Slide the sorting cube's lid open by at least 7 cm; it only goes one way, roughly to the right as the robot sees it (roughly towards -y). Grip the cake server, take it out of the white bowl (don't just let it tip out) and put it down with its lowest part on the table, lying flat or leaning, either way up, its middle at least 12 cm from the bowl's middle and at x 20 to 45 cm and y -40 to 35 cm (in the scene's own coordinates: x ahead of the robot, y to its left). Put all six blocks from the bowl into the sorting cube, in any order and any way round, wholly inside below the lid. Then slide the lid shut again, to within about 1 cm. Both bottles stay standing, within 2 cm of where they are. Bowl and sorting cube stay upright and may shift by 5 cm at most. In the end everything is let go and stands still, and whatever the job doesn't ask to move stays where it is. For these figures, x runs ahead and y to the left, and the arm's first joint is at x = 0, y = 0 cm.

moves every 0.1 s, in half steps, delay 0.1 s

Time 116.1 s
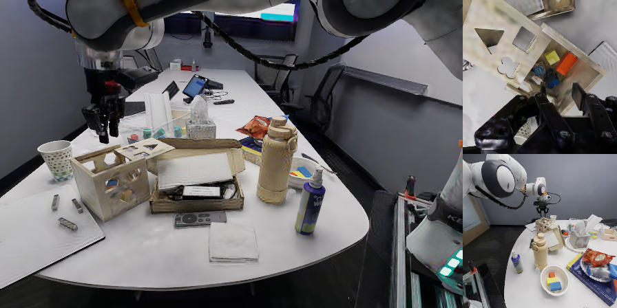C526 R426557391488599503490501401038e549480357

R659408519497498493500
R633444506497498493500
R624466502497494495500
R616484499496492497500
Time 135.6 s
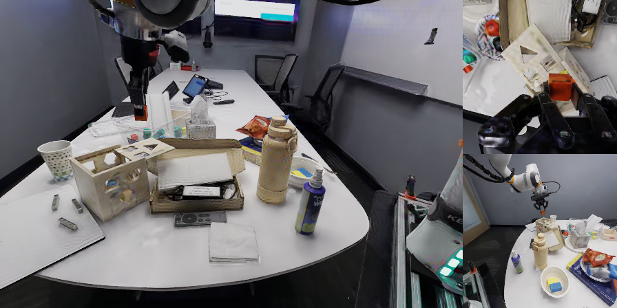C526 R444542393481596520517523404030e570452352

R416560493503506496490
R414564494503506496490
R425558497503506496490
R433560498503506496490
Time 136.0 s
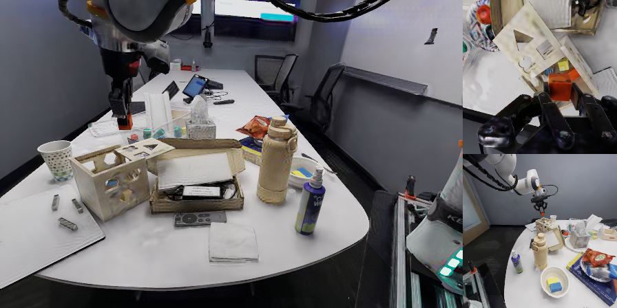C526 R435548391481596520516523404030e562460352

R441556499505504497490
R449554501505504497490
R455550500505504497490
R461544501503506496490
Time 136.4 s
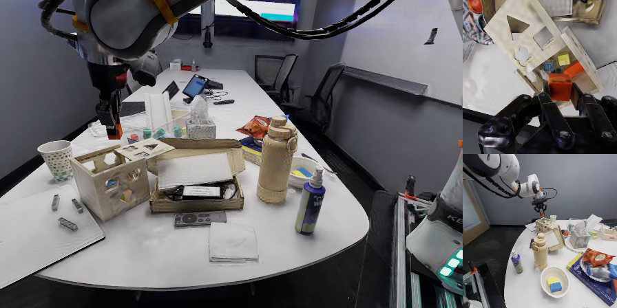C526 R428554389482596520517523404030e556467352

R467538502503506496490
R471534503503506496490
R473534503502504498490
R475536502502504498490
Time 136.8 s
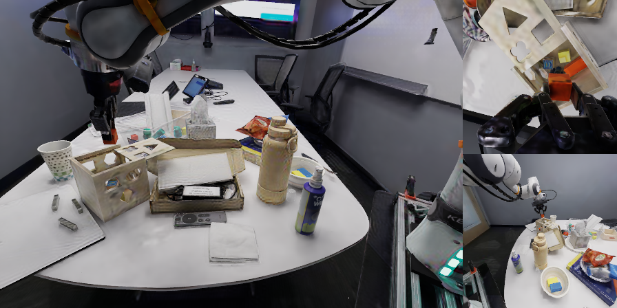C526 R425557389482596520516523404030e553471353

R476536500503504496490
R478532500503504496490
R482528501503504496490
R486524501502504498490
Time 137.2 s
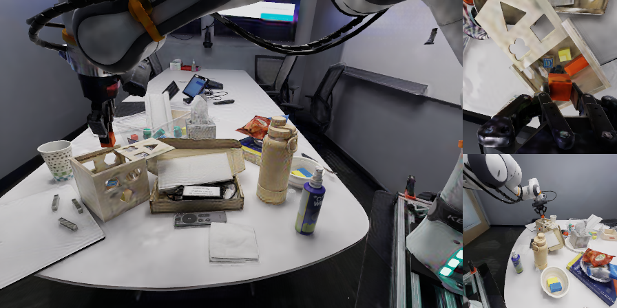C526 R423559389482596520517523404030e551474353

R489522502502504498490
R491520502502504498490
R491520502502506498490
R491518502
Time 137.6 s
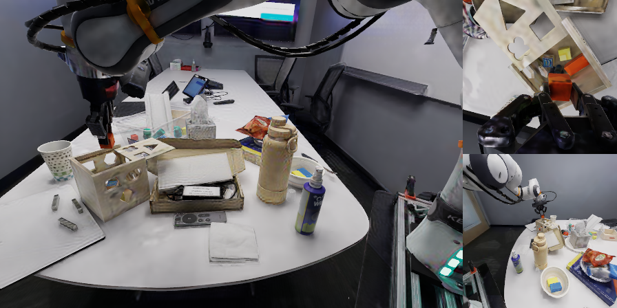C526 R423560389482596520516523404030e551475353

R491512502
R493504503
R497498504
R501494504
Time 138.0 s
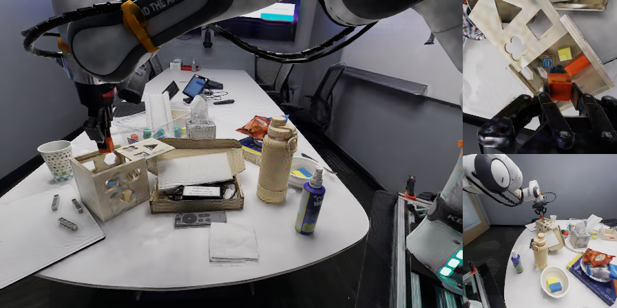C526 R422562389483596521514524404030e549478353

R504496503
R504498501
R504500499
R504500499
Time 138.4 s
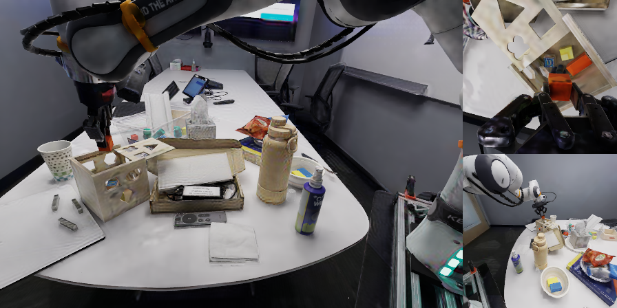C526 R421562389483596522514524404030e549478353

hold
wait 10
R502496498
hold
hold
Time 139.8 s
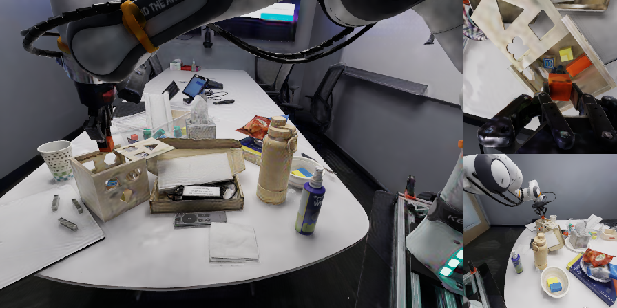C526 R422562389483596522514524404030e549478352

hold
hold
hold
hold
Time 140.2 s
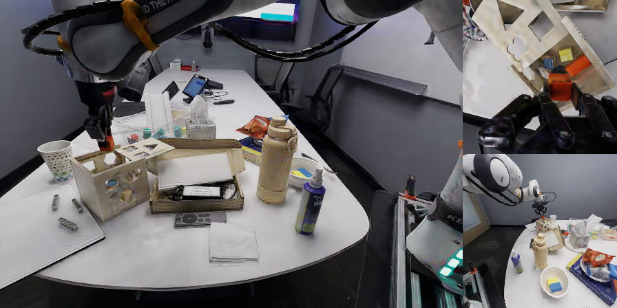C526 R422561389484596522514524404030e549478353

hold
R488526510500494502490
R478552520499488504490
R473574526499488504490
R470590529497490504490
R466594530497492504490
R462588528499494504490
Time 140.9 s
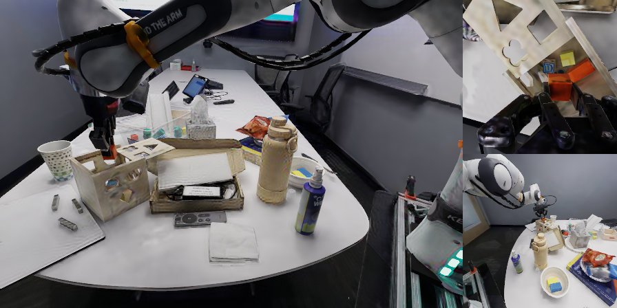C526 R422570391483596522517524404030e548481354

R456578527499494506490
R457568523499494506490
R460552521499496506490
R462544521499496506490
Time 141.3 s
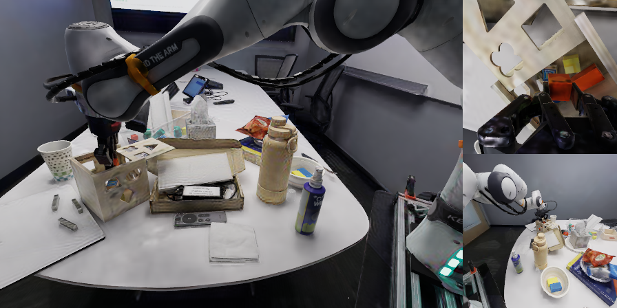C526 R421581393484596521518524405030e545489355

R464538520499496506490
R468532519499496506490
R470530519497496506490
R470528517497496506490
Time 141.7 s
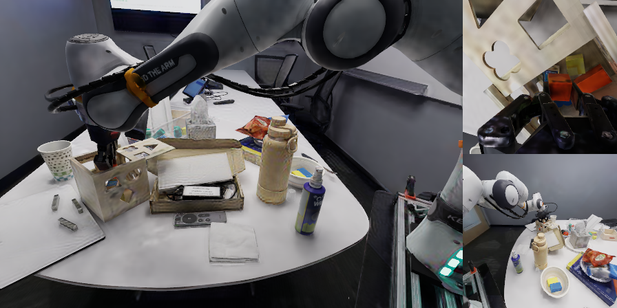C526 R419586394483596522517524405030e543494355

R472528517497496506490
R475526516497496506490
R482520511497496504490
R488514508497496504490
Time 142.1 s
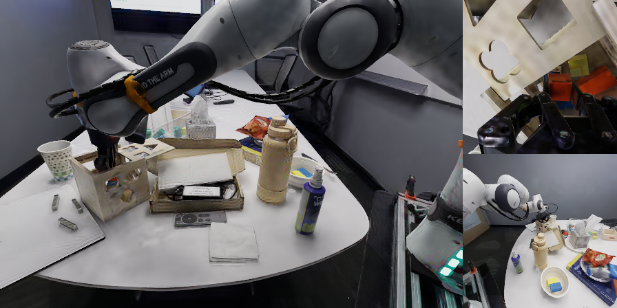C526 R418589395483596522517525405030e543497356

R488510508497496504490
R488508508497496506490
R488508508497496506490
R488510508497496504490
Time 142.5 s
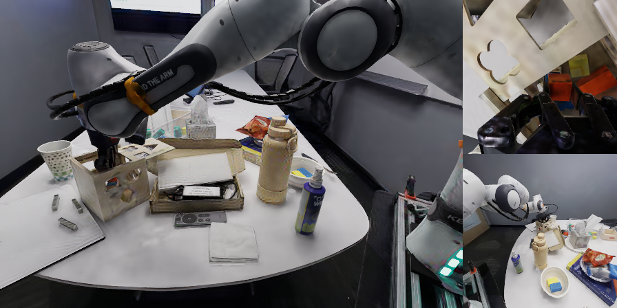C526 R418589395483596522517525405030e543497356

R492510509497496504490
R492510509
R493510507
R493510503
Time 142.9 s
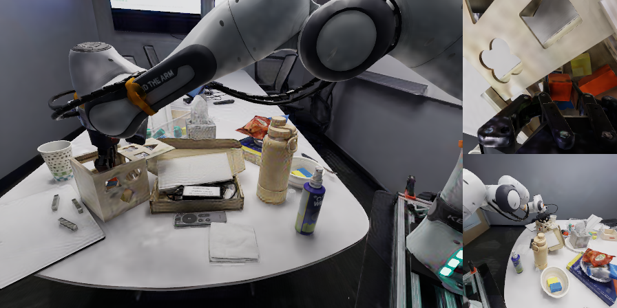C526 R417589396482596522518525405030e543497356

R494506499
R494504497
R496502499
R496500499
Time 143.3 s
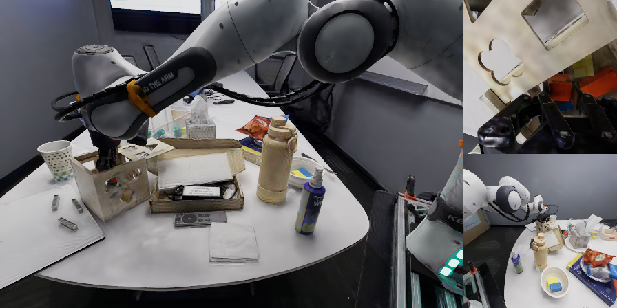C526 R417590396481596521519524405030e543498357

hold
R496498499
hold
hold
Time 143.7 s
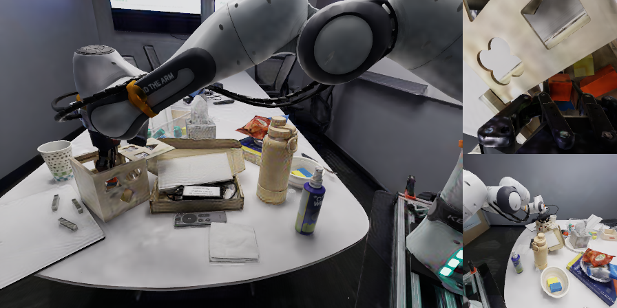C526 R417590396480596520518524405030e543499357

hold
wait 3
R504500501
hold
hold
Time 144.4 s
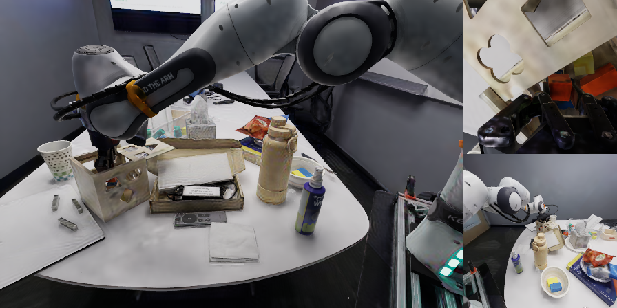C526 R416590396480596520518524405030e542499357

hold
hold
hold
R500498500500500500514
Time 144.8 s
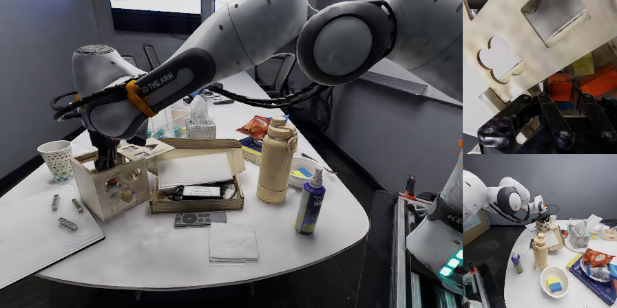C526 R416590396481596520518524405030e542499357

R500498500500500500508
R500498500500500500508
hold
hold
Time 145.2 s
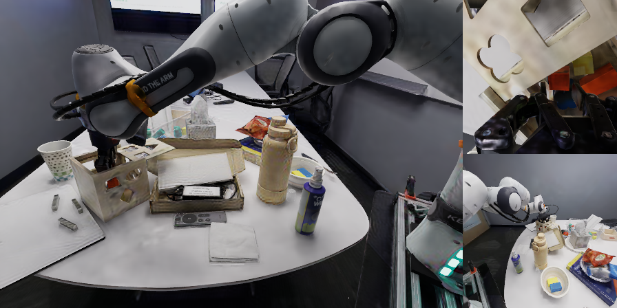C526 R416590396480596520518524405038e542499357

hold
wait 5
R514462490
R526424480
R537388474
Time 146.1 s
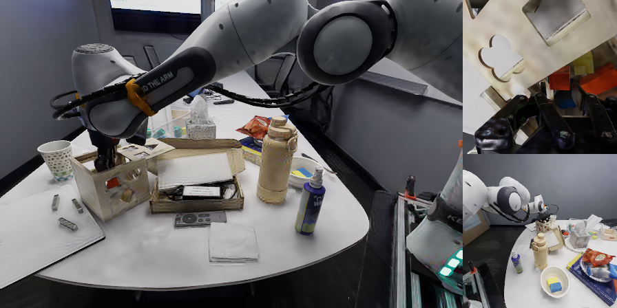C526 R416589396480596520518524405038e543497357

R547366468
R566356473
R581356480
R601362494499500494500
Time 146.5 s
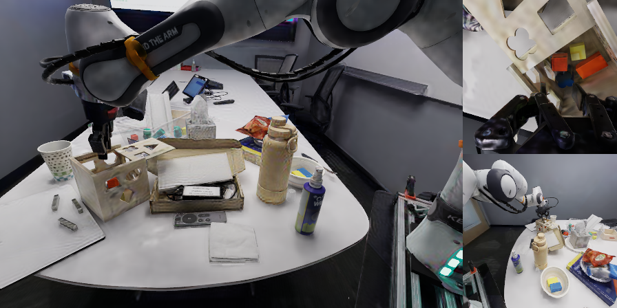C526 R418570394478595520518525405038e547484356

R617368503499500494500
R640386513
R657402521
R630440512497500495507
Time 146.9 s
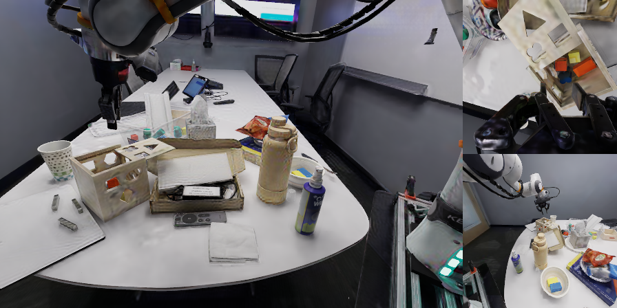C526 R429549397479596521519525405038e557466355

R625466507495498495507
R615482503495496495505
R615490507493496495500
R595490505494496497500
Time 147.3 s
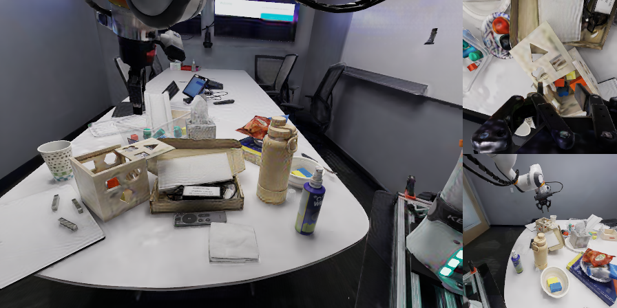C526 R444542400483597520520523405045e568454354

R596490509494498499500
R600492510494498501500
R608494512494498501500
R592494509
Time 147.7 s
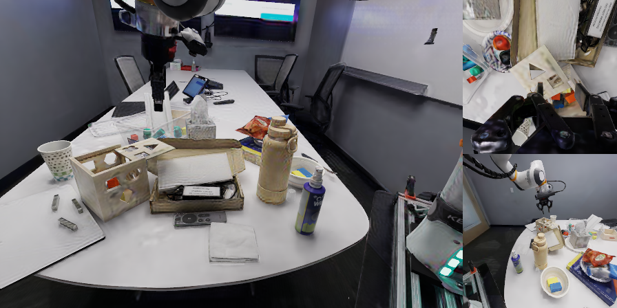C526 R457540403486598517523520405045e576448354

R594492509495498503507
R598492510495498503507
R605494513496498501505
R589494512
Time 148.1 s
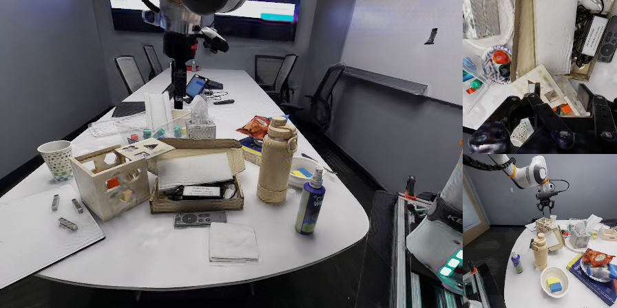C526 R469539406488598515524518405052e584443353

R591494513497498504500
R595494513
R605494517497498504500
R589494514
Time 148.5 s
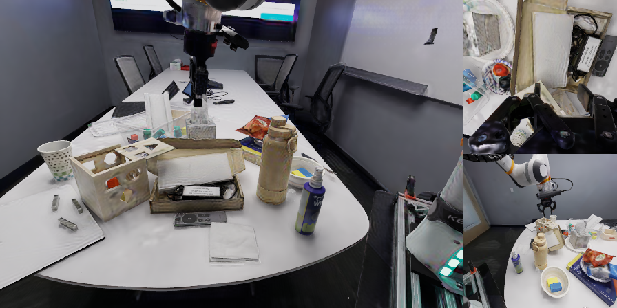C526 R480538409489599513526516405052e592440351

R591494515497500504508
R593494513497498504508
R603494517496498501505
R587496512
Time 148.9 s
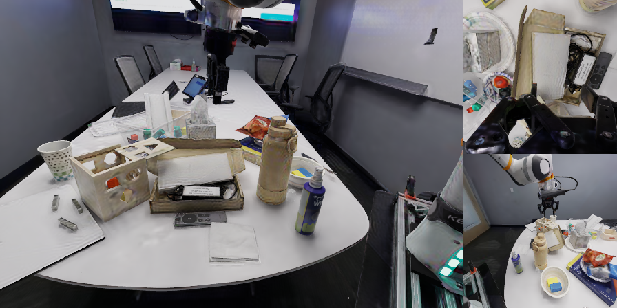C526 R492537412490599512528514405060e599437349

R591494513
R596494511496500501500
R605494513
R592496509496500501500
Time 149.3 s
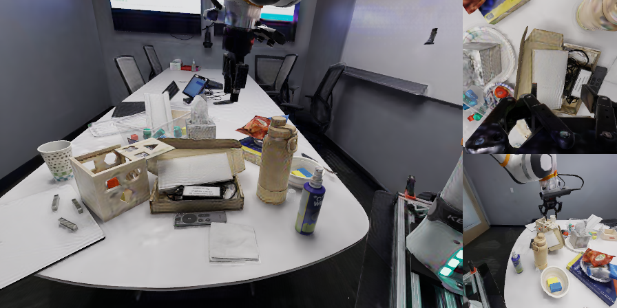C526 R504536416491599511529513405060e606435347

R594496507496500501508
R596496507494498499508
R604494511494498499506
R588496508
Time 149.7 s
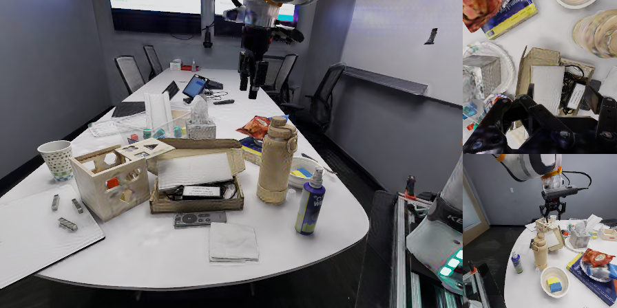C526 R516534420493599509530511405068e613434345

R590496508496500501500
R594496507496500501500
R602498509494500499500
R588498508
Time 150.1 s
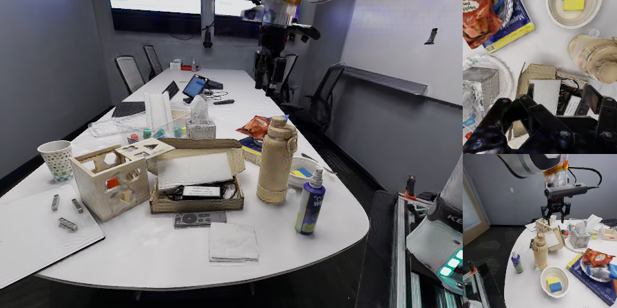C526 R528533423494600507531509405068e619433343

R588504508496498499509
R592512509496498499509
R602518511496498497507
R588516508
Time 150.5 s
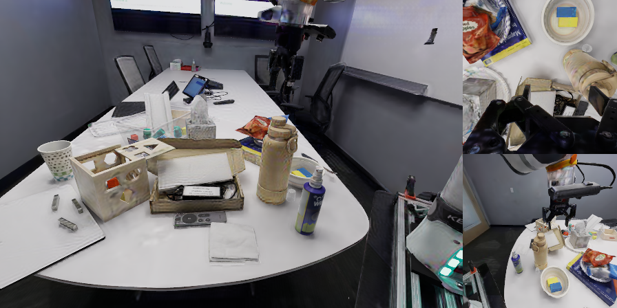C526 R539533426495600505533506406077e624433341

R584530505498498498500
R583544503498498498500
R587558502498498498500
R573550503
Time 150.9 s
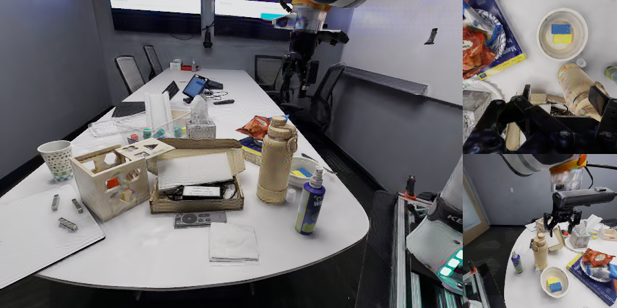C526 R551537428498600502534503406077e627433340

R559562501502498500500
R547572498
R545588496
R537578499
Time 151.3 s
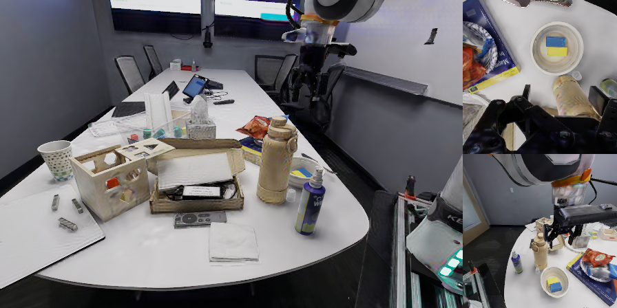C526 R559545428499600500535501406077e628433340

R531584498502500500500
R523590498
R519602495
R515588497
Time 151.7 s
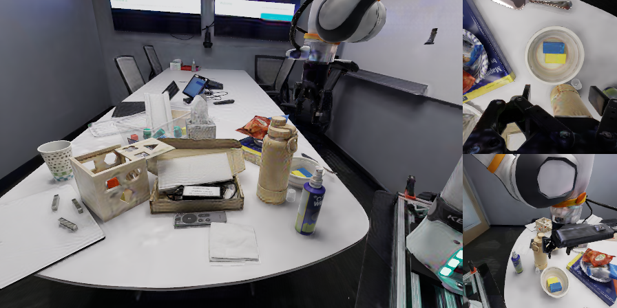C526 R563556427499600500535500407077e626433342

R513592494
R511594494502500502500
R510598492
R508586491
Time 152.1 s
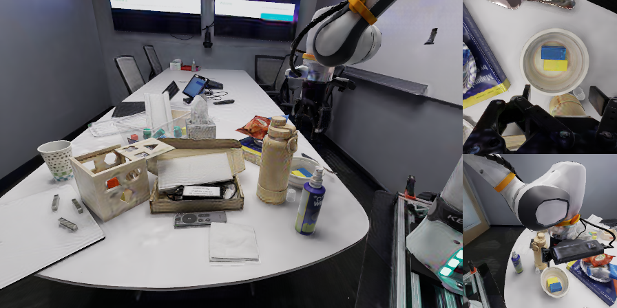C526 R564568426501600500536500407077e620434347

R508580491500502502500
R505570493
R503562494
R503554494
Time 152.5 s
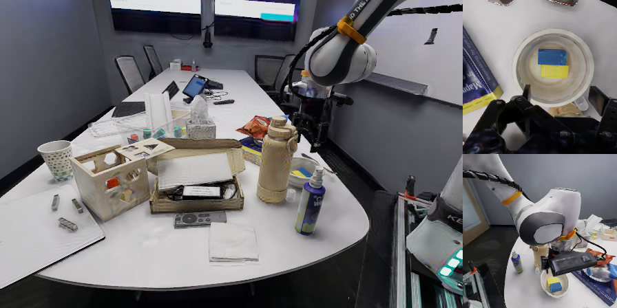C526 R566579425501600499537499407077e613435353

R503546494
R503538494
R505532495
R505528495502502502500
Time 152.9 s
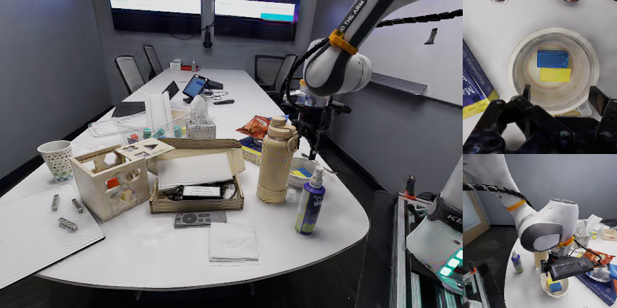C526 R566585425501600499537498407077e608436356

R505528495
R503528494
R503524496
R503518496
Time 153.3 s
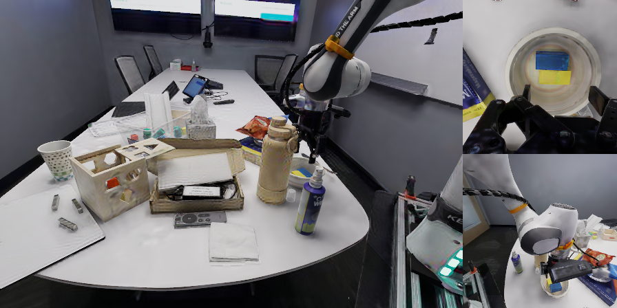C526 R566588424501600498537497407077e606437358

R501512496
R501508496
R500506498
R500506498
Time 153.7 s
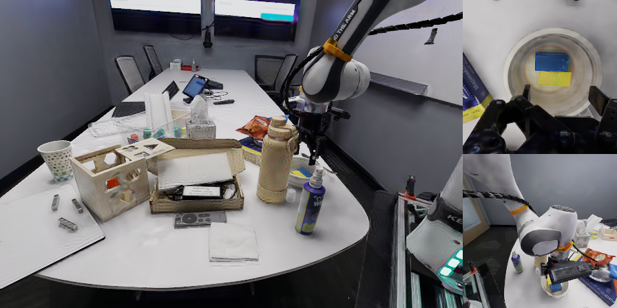C526 R566589424501600498537498407077e605437358

R503506496
R505504495
R505502497
hold
